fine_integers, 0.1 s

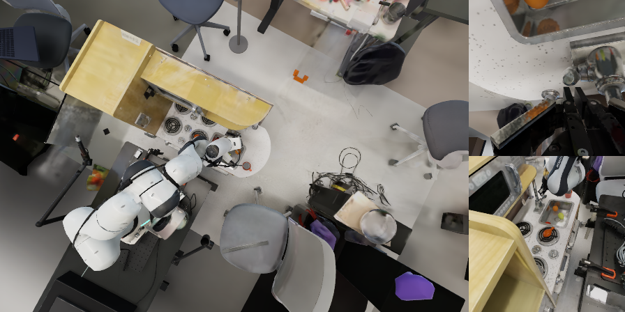R 693 -269 92, 49 -16 -86, 21 98 -6, 10. Camera 492 -351 1275, 7 4 -100, 49 -87 0
69265,-26880,9249,2589,25978,-1540,1034

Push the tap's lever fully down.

68346,-26953,8907,2644,25774,-1525,1022
